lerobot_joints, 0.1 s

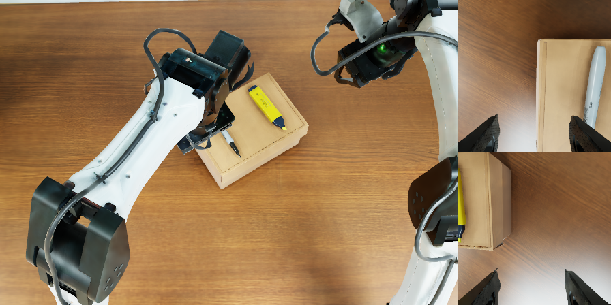R joints 1 123 125 -84 -15 -29, 444 -199 208, 14 28 -95, 50 -85 -17, 46. L joints -31 113 100 -72 -9 -61, 361 72 153, 15 9 -98, 53 -85 1, 48. Camera 30 33 916, 36 -2 -93, -3 -100 1
{"right_j1.pos": 1.4, "right_j2.pos": 122.6, "right_j3.pos": 124.9, "right_j4.pos": -83.6, "right_j5.pos": -15.5, "right_j6.pos": -29.1, "right_grip.pos": 50, "left_j1.pos": -30.9, "left_j2.pos": 113.1, "left_j3.pos": 100.3, "left_j4.pos": -71.8, "left_j5.pos": -9.4, "left_j6.pos": -61.4, "left_grip.pos": 51}

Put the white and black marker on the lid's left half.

{"right_j1.pos": 1.4, "right_j2.pos": 122.6, "right_j3.pos": 124.9, "right_j4.pos": -83.6, "right_j5.pos": -15.5, "right_j6.pos": -29.1, "right_grip.pos": 52, "left_j1.pos": -27.3, "left_j2.pos": 103.0, "left_j3.pos": 91.4, "left_j4.pos": -68.6, "left_j5.pos": -8.4, "left_j6.pos": -56.6, "left_grip.pos": 52}
